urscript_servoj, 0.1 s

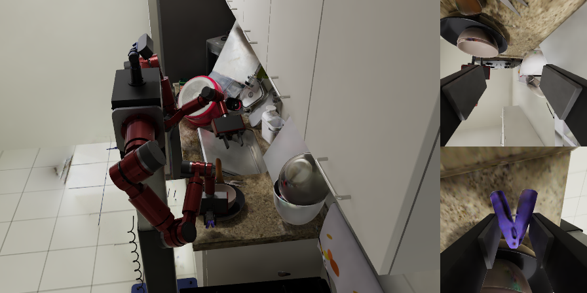R joints 124 -77 27 111 40 -113 -7, 251 -275 195, 0 0 -100, -99 15 0, 32. L joints -101 -101 117 -111 -40 82 -139, 416 85 334, 15 -86 -48, 98 18 -1, 61. Camera 109 -1553 1459, 12 82 -56, 99 -14 0
servoj([2.1720, -1.3477, 0.4762, 1.9424, 0.6903, -1.9672, -0.1280]) # right
rq_move(150) # right
servoj([-1.7603, -1.7657, 2.0425, -1.9376, -0.7001, 1.4347, -2.4249]) # left
rq_move(54) # left

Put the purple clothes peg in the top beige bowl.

servoj([2.1980, -1.3699, 0.4994, 1.9476, 0.7240, -2.0114, -0.1170]) # right
rq_move(185) # right
rq_move(58) # left
